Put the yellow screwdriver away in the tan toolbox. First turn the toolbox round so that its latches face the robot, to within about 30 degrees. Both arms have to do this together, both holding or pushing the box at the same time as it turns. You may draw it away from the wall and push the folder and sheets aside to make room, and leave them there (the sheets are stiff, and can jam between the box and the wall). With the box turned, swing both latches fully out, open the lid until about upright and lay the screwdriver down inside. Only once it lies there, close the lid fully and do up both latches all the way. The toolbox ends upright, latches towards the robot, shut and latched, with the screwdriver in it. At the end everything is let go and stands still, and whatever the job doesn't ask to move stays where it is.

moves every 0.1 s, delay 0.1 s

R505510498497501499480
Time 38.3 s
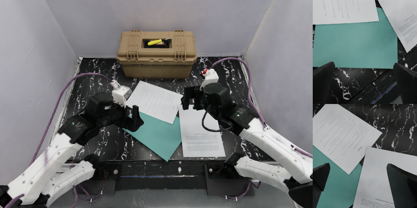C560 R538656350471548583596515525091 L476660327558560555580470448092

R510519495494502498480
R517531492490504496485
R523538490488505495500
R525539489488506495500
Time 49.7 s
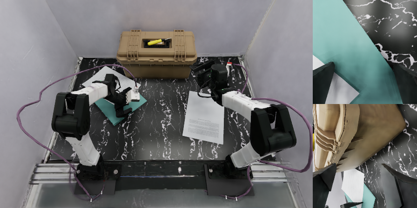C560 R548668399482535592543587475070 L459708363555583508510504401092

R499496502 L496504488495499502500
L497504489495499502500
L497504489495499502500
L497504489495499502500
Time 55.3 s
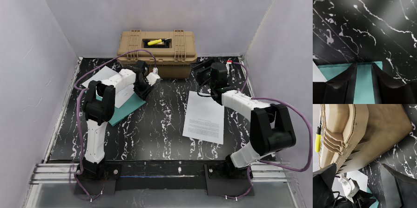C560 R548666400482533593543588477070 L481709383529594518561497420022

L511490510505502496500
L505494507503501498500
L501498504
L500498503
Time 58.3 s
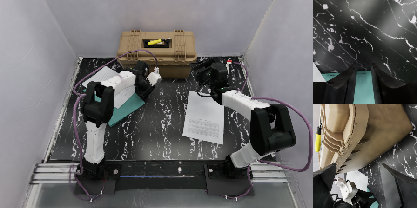C560 R548666400482533593543588477070 L483708384533592522558499418022

L498509497497499501500
L498509497497499501500
L498508497
L499504499
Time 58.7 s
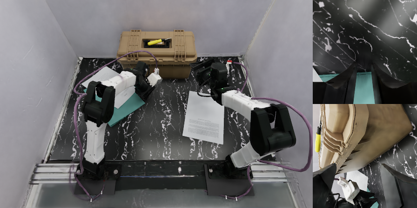C560 R548666400482533593543588477070 L483710383532593520558498419022

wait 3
L498502500500499501500
L497505500499498502500
L495507500499498502500
L494508500
L494510500
L494511499
L495512499
L496513499
L496515499
L496515499
L495517499
L495518499
L495519499
L496521498
L500500500500500500500
hold
L499500500
hold
L497499498
L495498497501500501500
L490497492502499501500
L485496488
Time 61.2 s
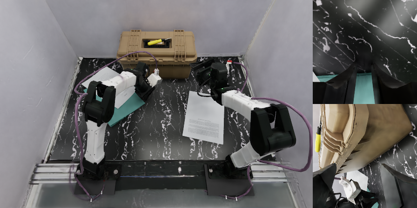C560 R548666400482533593543588477070 L482711383532593520558498419022

L479497483
L475497481
L473497482
L471497482
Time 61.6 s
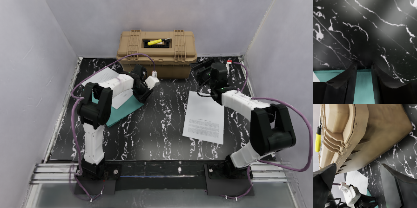C560 R548666400482533593543588477070 L479710379532592521559498419022

L471497482
L472497483
L471496483
L471496483
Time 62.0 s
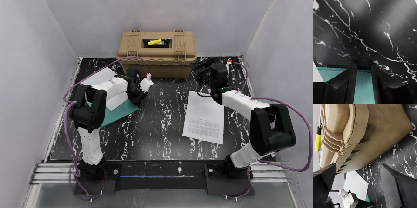C560 R548666400482533593543588477070 L472710374531593521560498420022

L470496483502502501500
L471496484502502500500
L471496484503502500500
L471496485503503500500
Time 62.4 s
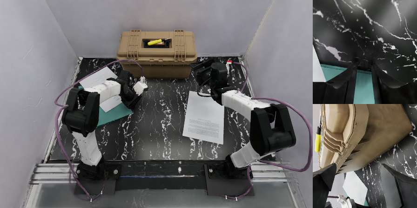C560 R548666400482533593543588477070 L464710369531593520561497421022

L471496484503503500500
L471496485503503500500
L472496485503503500500
L474496485502503500500
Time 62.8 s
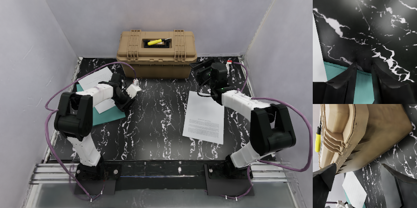C560 R548666400482533593543588477070 L455710364531593521561498421022

L481496489502503500500
L484496489502503500500
L487496489502504499500
L487495488502503499500
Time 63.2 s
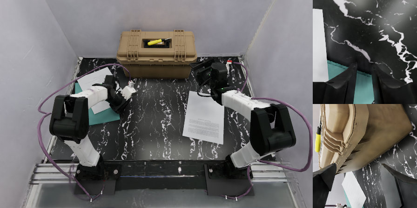C560 R548666400482533593543588477070 L449710362530593521561498421022

L487495489502503499500
L490496490
L491496490501503500500
L492496490
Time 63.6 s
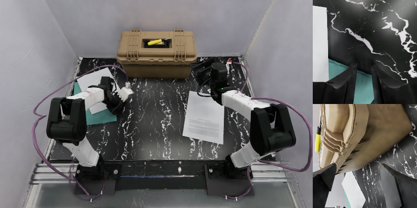C560 R548666400482533593543588477070 L446710360531593522560499420022

L491496489
L492496490
L494496491
L497496493
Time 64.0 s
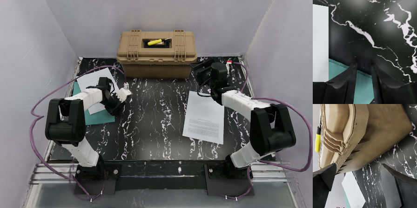C560 R548666400482533593543588477070 L444710359531593522560499420022

L499496493
L499496494
L499496494
L499497494
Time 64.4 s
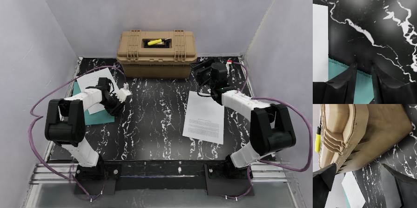C560 R548666400482533593543588477070 L443710359531593521560499420022

L500498497
hold
hold
hold
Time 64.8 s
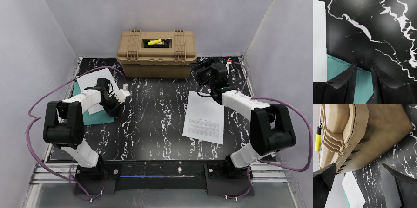C560 R548666400482533593543588477070 L443709357531593522559499419022

hold
R497500500 L503490502501498496500
R495501501501501501500 L505479503502496493500
R491501502502502503500 L505466510504492487500
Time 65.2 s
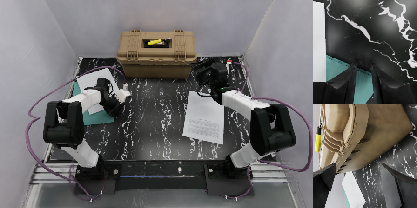C560 R548666400482533593543588477070 L443709357532592521559498419022

R488502503503503504500 L506455518506488483500
R491502504503503504500 L506460520505489485500
R492505505502504505500 L504465527504486483540
R492506505502505506500 L502472530501484481540
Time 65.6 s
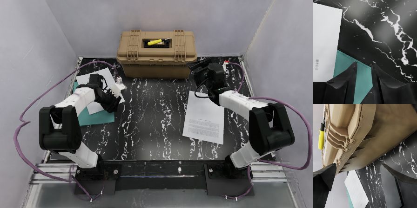C560 R544665400480530593540589479070 L443699361541586529565495424028

R489507505503506506500 L498474538500481479538
R487507505503505507500 L495477544499479478511
R488508505503506507500 L496481546498479477507
R490508505503506507500 L497481547498480476500
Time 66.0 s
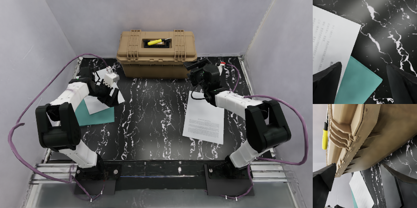C560 R539666401481527594536591481070 L441692370549578538575483436070

R491508505503507507500 L496478550499480475500
R490508504503506507500 L494475553500481475500
R490508504503506507500 L494475553500482474500
R490508504504506507500 L494475553500483474500
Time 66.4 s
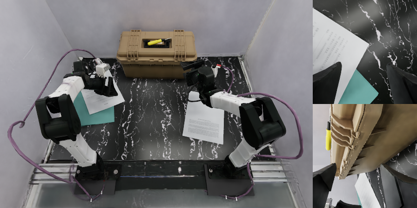C560 R534666402482524596530594482070 L439687381557568546581465453070

R490507504504506507500 L495475552499484473500
R490507504504506507500 L495474552498485472500
R491506504503507507500 L495473552498487471500
R491505505504507507500 L494473551498488471500
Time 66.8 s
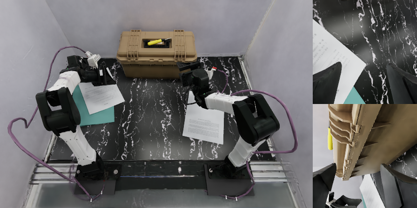C560 R530668403483520597524596485070 L436682394563556554577445467070

R490504505504507507500 L495474549497489471500
R490502506504506508500 L495475547497491471500
R489499506505506508500 L496475546496493470500
R489495507506506509500 L496476545495494470500
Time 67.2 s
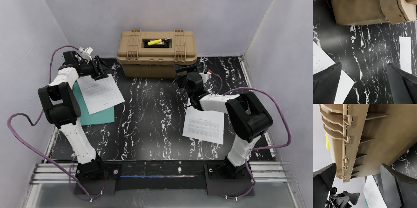C560 R526671403486518597519597485070 L434677407569541559563425479070

R488494508506506509500 L497477543494496470500
R488495507506506509500 L498479540494497471500
R493495506505505507500 L499482530497499479500
R494496506504505506500 L499484526496500480500
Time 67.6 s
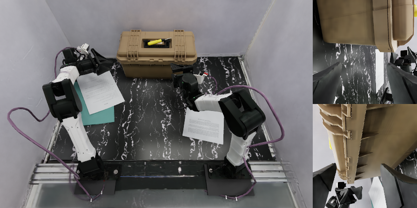C560 R521671404488514598513598488070 L433674418575527561541409489070

R494496506504505506500 L499485524496501481500
R494496506504505506500 L498486524497501483500
R493499504504505506500 L499492522496502484500
R494500504503504505500 L499494519496502486500
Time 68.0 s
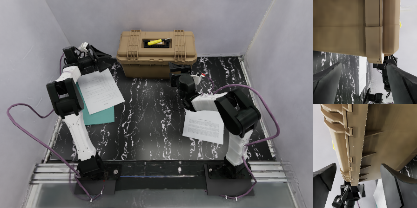C560 R519670405490511599509599490070 L433671424579517559524403496070

R495499504503504505500 L500494518496502487500
R495498504503504505500 L500494516497502488500
R497498503503504504500 L500495513499502491500
R496499503502503504500 L500496513499502491500
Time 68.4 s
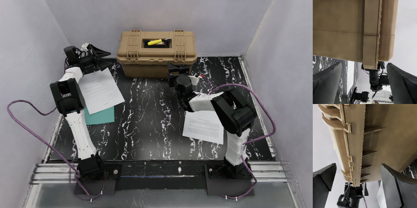C560 R517670406491509599506599492070 L433671427582511557511401502070

R496500503502503504500 L500496513498502491500
R497500504502503504500 L500496512499501493500
R498501503502503503500 L500498509500501495500
R500502502501503502500 L500498507
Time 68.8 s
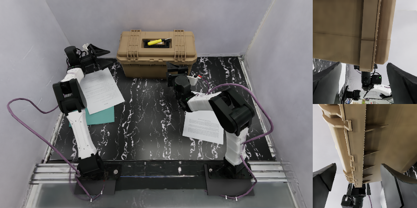C560 R515670406492507599504600493070 L433671429583506555503400506070

R501500502501502502500 L500497507503500499500
L500498507503499500500
L500500507503499500500
L500502506
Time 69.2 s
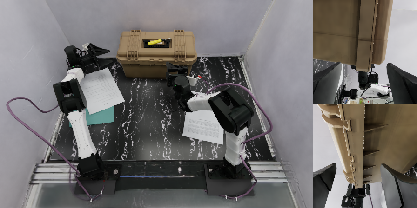C560 R515670407493507600503600493070 L432669430584504554501400506070

L501503504
L501502503
L501499502
L501499502
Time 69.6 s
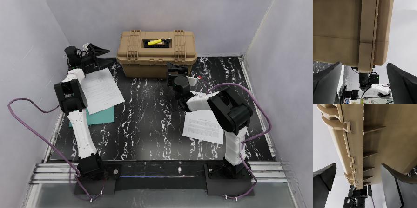C560 R515670407494506600502600494070 L432670431584503555501400505070

L501499502
hold
hold
hold
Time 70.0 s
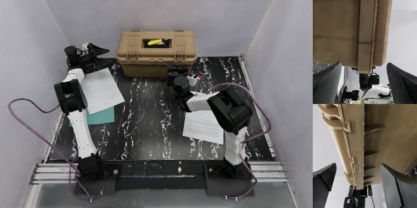C560 R515670407494506600502600494070 L432670431583503555501400504070

hold
hold
hold
hold
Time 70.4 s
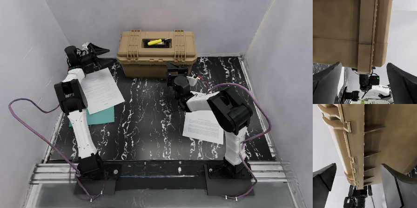C560 R515670407494506600502600494070 L432670431583503555501400504070

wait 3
R500501504 L504500502
R500500508 L508501504
R500500517 L517501509500500501500
R501502521 L522502511
R503505519 L519504510
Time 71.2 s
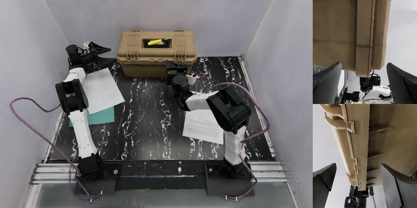C560 R514669409494504600500600496070 L435669433583503555502400503070

R507509518497500498500 L517505509
R508510516497500497500 L511505509
R506509516497500497500 L508504509
R506509514497500497500 L507504508
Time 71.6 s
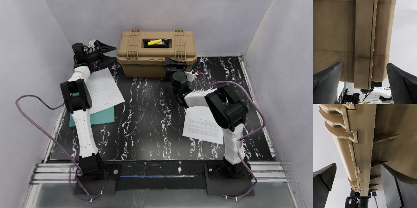C560 R514668414494503600500600497070 L441669435584504554503400503070

R506509512496500497500 L507503506
R506510511496500497500 L508503505
R506510512496500497500 L508503505
R507510512497500497500 L508503505
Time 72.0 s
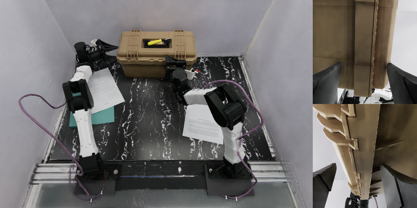C560 R514668417494503600500600497070 L444669437584504555503400503070

R507511511497500497500 L506503504498499500500
R507510508497500497500 L504503503
R507509506497500497500 L504503502
R507508504497500498460 L504503501498500500460
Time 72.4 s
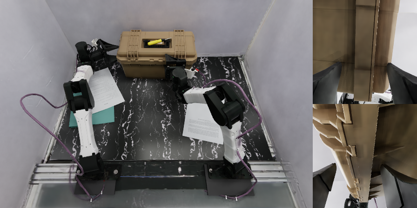C560 R514668419494503600500600497070 L444669438583505556503400503070

R507508504497500498460 L504503500499501500460
R507506504498500498460 L504503500499501500460
R508501504499500499466 L504510499497501500460
R508502504499501499469 L504510499497501500460
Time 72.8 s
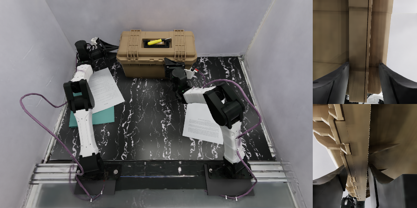C560 R513670419493505600500600495030 L444667439583504556503400502045

R509504504498501498472 L504510498497501500460
R509504504498501498472 L504510498
R508504504498501498472 L504510498
R508504504 L503510498
R508504504 L503510498
R509504504 L503510498
R508504504 L503510498
R509504504 L503510498
R508504504 L503510499
R508504504 L503510499
R508503504 L503510499
R509497504 L503503497
R509491503 L503497496
R509489501 L504495494
R508488499 L504493492
R509485497 L504491489
R508483495499500498490 L504488486
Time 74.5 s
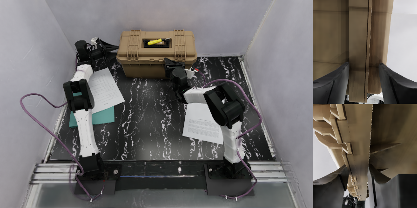C560 R513669419492505600500600495029 L445667439582504557504400502045

R508483491 L505489481498501499490
R508483488500499498490 L506488476498502499490
R507483484 L507488471498503499490
R506483482501499499490 L507488469498504499490
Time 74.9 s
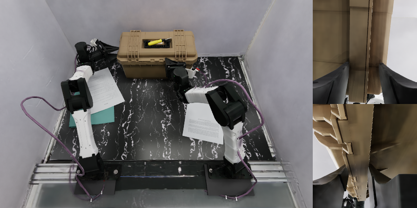C560 R514669418491507599501600493029 L445667436579506561505400503046

R505483481502499499490 L508488466499504498490
R505482480502498499490 L509488463499504498490
R504482480502496499490 L511487459499504498490
R503482480503495500490 L513487456500504498490
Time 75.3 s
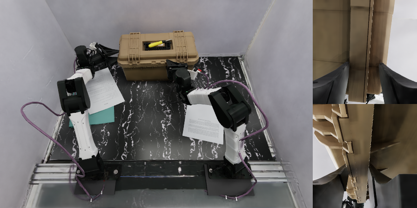C560 R516669415489509599502600491030 L446667430577507564505400505046

R503482482503493500490 L516487452500504498490
R502482483504492500490 L519486448501503498490
R502481484504490500490 L524486444501503498490
R503481485504488500490 L529486440501504498490
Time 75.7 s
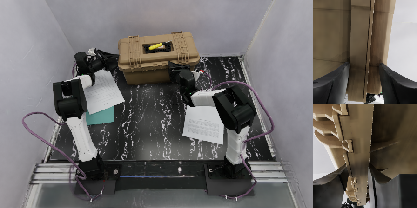C560 R518669411484510598502599490030 L447667420571508570505400506046

R501481488504490501490 L528485450502507498490
R501481489504489501490 L534485449502508498490
R501481490505488501490 L538485446503508498490
R500481490505489501490 L538484448502509498490
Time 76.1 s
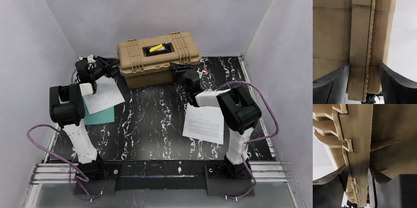C560 R520670410476511596503599489030 L449667411563508577504400507046

R501480489505487501490 L543484444502509498490
R501480489505487502490 L548484444503510499490
R499480489505489502490 L545484449503511498490
R499480488505488502490 L549484447503511498490
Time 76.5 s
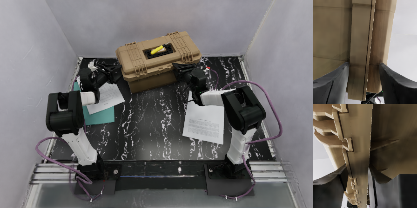C560 R524670409466512593504599489030 L453667401554510584504400509047

R500480488505487502490 L552483445504511498490
R498480488505489503490 L548484450504513498490
R498480486505487503490 L553484448504512498490
R500480486505487503490 L554483448505512498490
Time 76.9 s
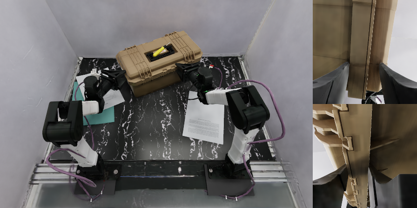C560 R527670409458512590505599489030 L458667393547510588504401510047

R504480485505485504490 L560484443505509498490
R498480485505487504490 L554484451505512498490
R498480485505486504490 L553484453505511498490
R496480485504485504490 L553484455505509499490
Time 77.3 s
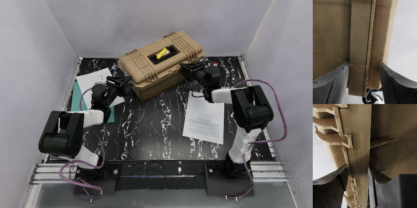C560 R533669408451512586506599490030 L466667383541511591504401510047

R497480484504483505490 L557483451505506499490
R497479485504481505490 L560484450505505498490
R494479486504480505490 L558484452505504498490
R490479487503479505490 L555484457505503498490
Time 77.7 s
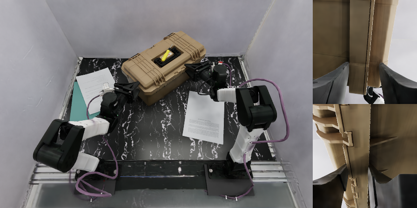C560 R540669407444512582507599491030 L477667374534511593505401510046

R485479489503478506490 L552484460505502498490
R482479490503478506490 L550484464505502498490
R480478490503478506490 L550484466505502498490
R478478491502479506490 L550484468504503497490
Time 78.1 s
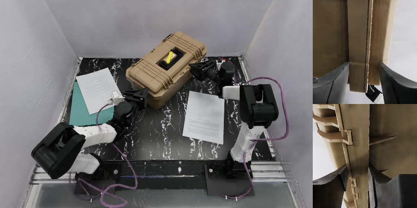C560 R545669408435511575507599492030 L488667365524510597506401509046

R478478492502480505490 L552484471504503497490
R478478493502480505490 L553484475504503497490
R478478494502481505490 L555484476504503497490
R477481494501481505490 L556487478503504497490
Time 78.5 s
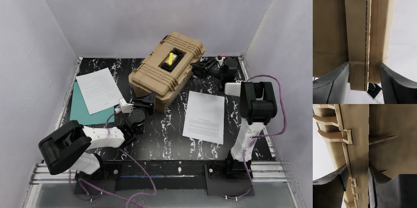C560 R546669409427510567507600493030 L496667359513509599506400508046

R475484493501482505490 L555490480503505497490
R474485491501484505490 L549490483503508497490
R472488490500485505490 L546493484502510497490
R471490489500485504490 L545495485502511498490
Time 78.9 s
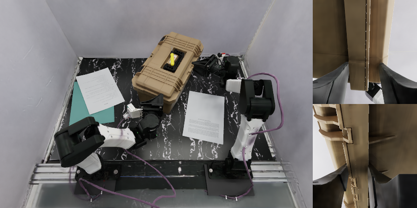C560 R548669411422508562506600495030 L503667357503506600505400506046

R471492489500485504490 L546497485501512498490
R470493489499485504490 L546499485501513499490
R470494488499486503490 L545500486500514499490
R470496487499486503490 L544501486500515499490
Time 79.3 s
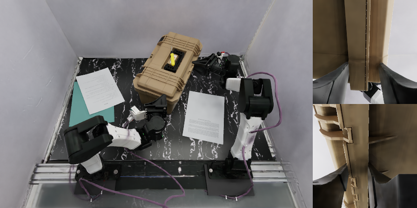C560 R548669412419507558505600496029 L506667356497504600503400504046

R470497487499487503490 L544502486499516500490
R470498487498487503490 L545504486499516500490
R469499487498487502490 L545504487499517501490
R469499486498488502490 L543503487499518500490
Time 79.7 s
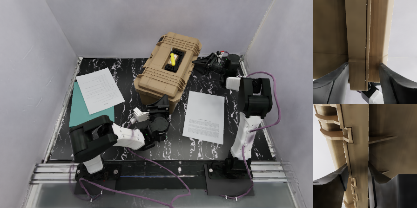C560 R548669413418506556505600497029 L508667356494503600502400503045

R469499485498488502490 L541503487499519501490
R469499485498489502490 L539503487498519501490
R469499485498489502490 L539503487498519501490
R469499485498489502490 L539503488498519501490
R469499485498489502490 L539503488498519501490
R469499485498489502490 L539503487498519501490
R469499485498489502490 L539503487498519501490
R477500488498492501540 L530503491499514501526
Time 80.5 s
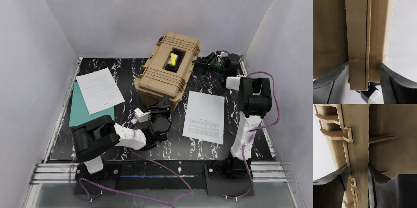C560 R549669413417506556505600497029 L509667355493503600502400503045

R484500492499494501540 L521503495499509501526
R492500495500497500540 L512503498500505501526
R502501501500501500506 L492494509501494497500
R505501499 L487492505501495497500
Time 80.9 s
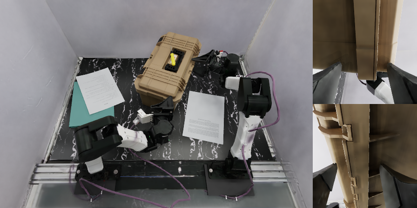C560 R547669413416506554505600497069 L513670353499504600506400504071

R505501497500502500500 L485492499501497497500
R510501492499502501500 L475493493500503497500
R514501488499503501500 L465493487500509497500
R514501479499504501500 L459489496500514495500
